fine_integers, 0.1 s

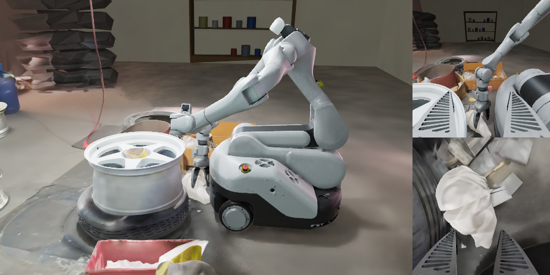R 415 -83 91, 1 21 -98, -78 -60 -14, 90. L 421 116 513, 0 -94 -34, -100 0 0, 118. Camera 109 1775 1073, 14 -93 -34, -99 -15 0
41489,-8312,9133,-26498,12865,1171,9018,42054,11591,51261,14656,-14610,10244,11817

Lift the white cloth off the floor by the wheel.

41491,-8314,9133,-26487,12874,1180,9274,42051,11595,51250,14652,-14606,10252,11971
